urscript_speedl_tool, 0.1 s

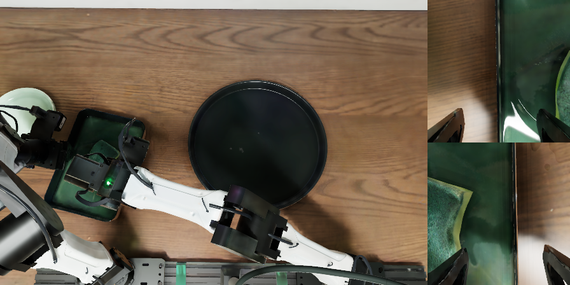R -221 848 213, -16 91 39, 93 26 -24, 56. L -388 845 270, 19 93 32, 96 -11 -26, 54. Camera 899, -1 95 32, 100 1 0

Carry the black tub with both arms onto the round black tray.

speedl(in_tool([0.003, 0.001, -0.008, 0.00, 0.00, 0.00]), a=5) # right
rq_move(106) # right
speedl(in_tool([0.001, 0.002, -0.006, 0.00, 0.00, 0.00]), a=5) # left
rq_move(107) # left
